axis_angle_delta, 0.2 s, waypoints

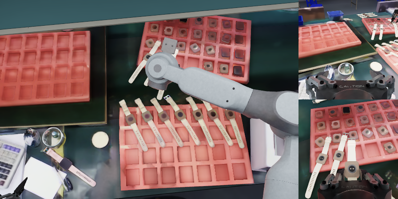R 657 -102 136, 45 -21 -87, -43 -90 0, 36. L 301 442 228, 75 -32 -58, -38 -92 2, 101. Camera 185 32 1042, 35 -4 -93, -11 -99 0

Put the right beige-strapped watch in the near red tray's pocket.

right position: -10.3 7.2 0.0; rotation: 0.01 -0.02 1.00 21.5; gripper: 2.4
